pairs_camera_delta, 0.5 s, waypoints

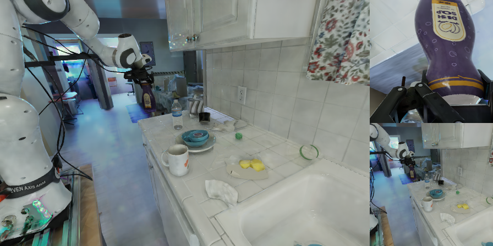R -258 -246 1088, 14 58 81, -99 1 16, 62. Camera 439, -7 -92 -39

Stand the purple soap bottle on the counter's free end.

position x=+2 y=+9 z=+67 rotation rx=+1.8 ry=-5.6 rz=-2.7 grip=-39
